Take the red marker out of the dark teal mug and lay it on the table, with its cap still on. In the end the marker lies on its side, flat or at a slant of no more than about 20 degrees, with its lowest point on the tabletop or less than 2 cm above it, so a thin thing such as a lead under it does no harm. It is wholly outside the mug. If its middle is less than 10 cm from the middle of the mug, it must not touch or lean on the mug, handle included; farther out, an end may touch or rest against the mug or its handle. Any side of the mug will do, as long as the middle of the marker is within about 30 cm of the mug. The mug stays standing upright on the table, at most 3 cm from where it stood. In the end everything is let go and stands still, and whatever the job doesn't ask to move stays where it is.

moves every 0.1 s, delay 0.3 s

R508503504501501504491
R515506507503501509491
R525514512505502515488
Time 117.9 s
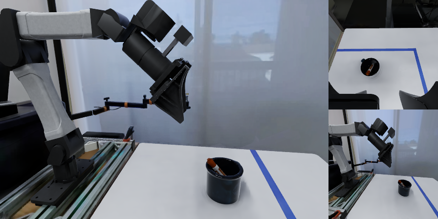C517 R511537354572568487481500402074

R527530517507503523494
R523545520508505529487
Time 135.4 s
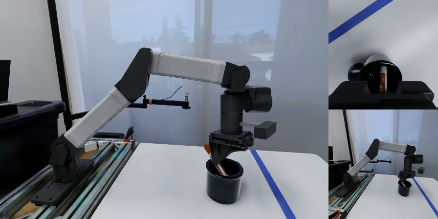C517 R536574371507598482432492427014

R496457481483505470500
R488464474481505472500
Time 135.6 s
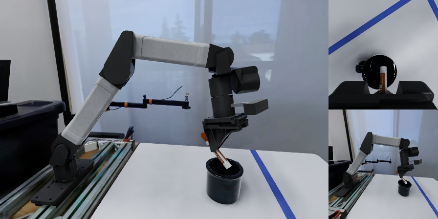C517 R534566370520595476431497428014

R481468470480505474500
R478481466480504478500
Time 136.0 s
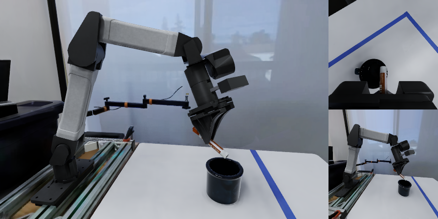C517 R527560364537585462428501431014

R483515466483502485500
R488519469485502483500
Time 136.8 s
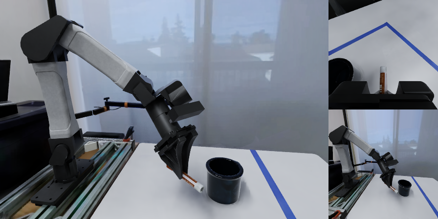C517 R510581351549567444425498433014

R499537488495501495500
R500525491496500496500
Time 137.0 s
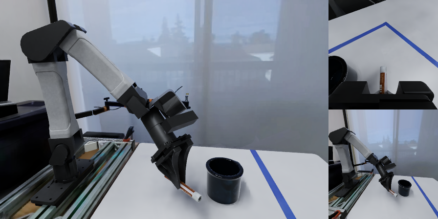C517 R510587350552564443425501434014

R502514492496500495500
R502505493496500495500
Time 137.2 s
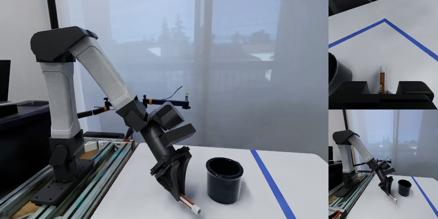C517 R508596349551564443425500434014

R499503494496500497500
R497501494496500499500
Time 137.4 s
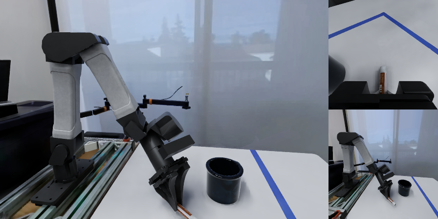C517 R509600348551564442425500434014

R496499494496500500500
R495498494496500500500
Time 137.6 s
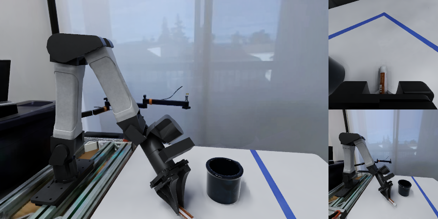C517 R509601348552563442425501434014

R494498494496500500500
R494498495497500500500
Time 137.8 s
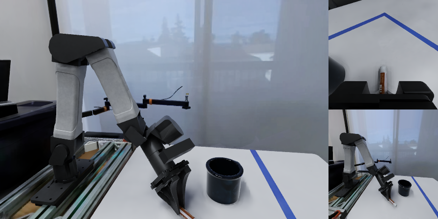C517 R510601348552563442425502434014

R493498494497500500500
R494498495497501501500
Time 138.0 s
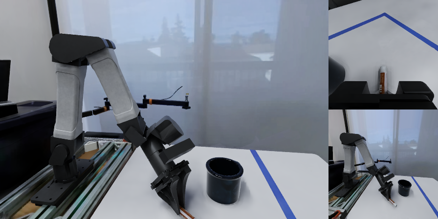C517 R510601348553562442425502434014

R497497496
R498496497
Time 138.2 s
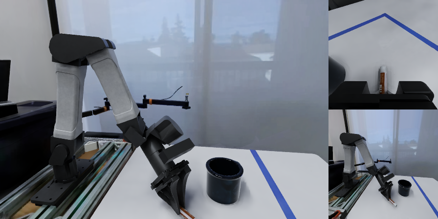C517 R509602348553562442426501433014

R499497499
R500497500
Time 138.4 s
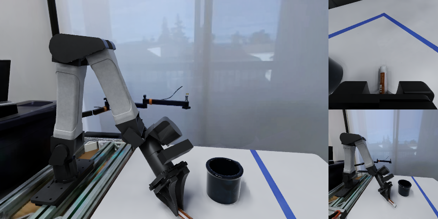C517 R509602347552561441425500434014

R500497500
R501497500
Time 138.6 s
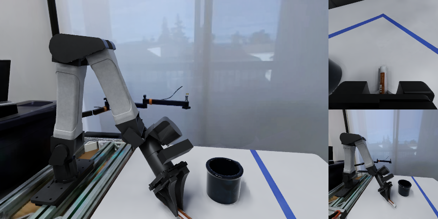C517 R508602347552561440425499434014

R501498501
hold
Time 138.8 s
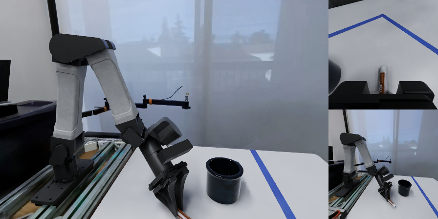C517 R508602346552561440425499434014

hold
hold
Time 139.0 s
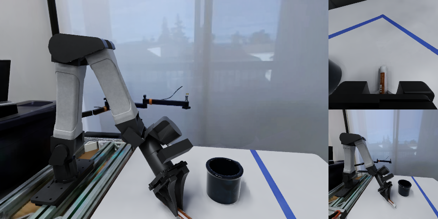C517 R508601346552561440425499434014

R499500500500500500524
R499500500500500500524
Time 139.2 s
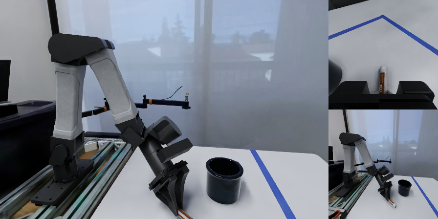C517 R508601346552561440425499434014

R499500500500500500517
hold
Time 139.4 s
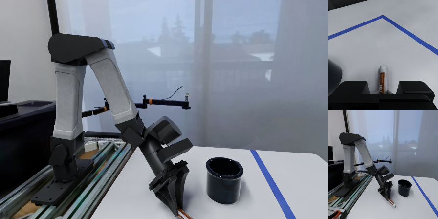C517 R508601346552561440425499434020

hold
hold
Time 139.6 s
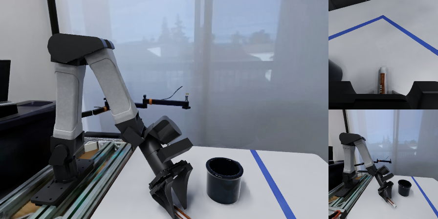C517 R509601346552560440425500434038

hold
R497491503
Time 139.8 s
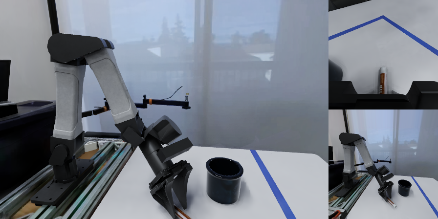C517 R508601346552561440425500434038

R495480506
R488465514
R482456521
R477460527
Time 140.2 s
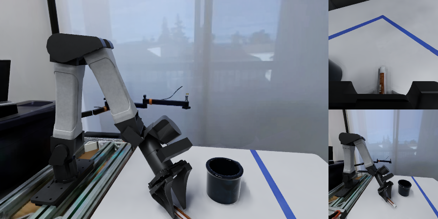C517 R508598346552560440425499434038

R475466527501501504500
R478477520501502505500
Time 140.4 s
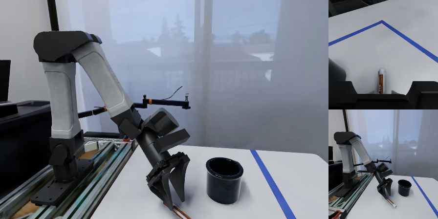C517 R506590349554558440425501434038

R482483516501503505500
R489490509501503503500
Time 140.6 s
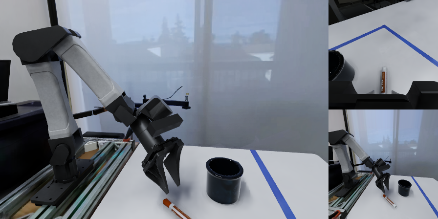C517 R503584353556558441426502433038

R495494505501502502500
R501495503
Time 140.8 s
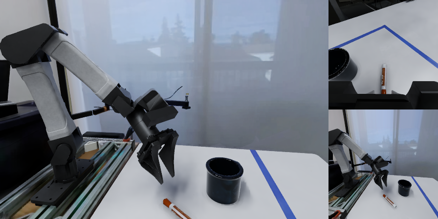C517 R500581356554559440426500433038

R505493504
R508492504501501497500
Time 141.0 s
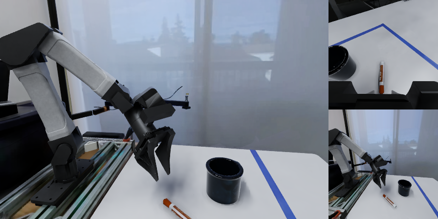C517 R497581356552561440425498434038

R509492505501501497500
R509492504501501497500
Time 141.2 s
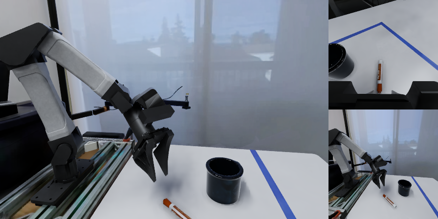C517 R496581356551561440425496434038

R506496504
R502501501
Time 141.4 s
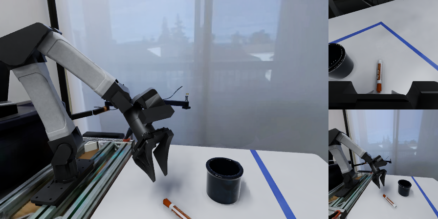C517 R497580356551561439425497434038

R499503501
R498504500
